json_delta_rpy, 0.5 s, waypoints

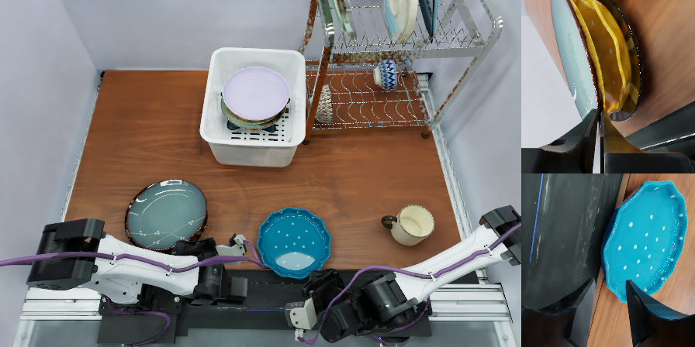R 35 -115 67, 40 58 -71, 75 24 61, 34. L 117 205 95, 79 18 -59, -53 -30 -79, 5. Camera -160 19 971, 48 -1 -88, 0 -100 1

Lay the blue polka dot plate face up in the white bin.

{"right": {"position": {"x": 0.1, "y": 0.0, "z": 0.1}, "grip": 0.38}, "left": {"position": {"x": 15.1, "y": -82.4, "z": 149.7}, "rotation": {"roll": 6.0, "pitch": 0.3, "yaw": -14.6}, "grip": 0.00}}
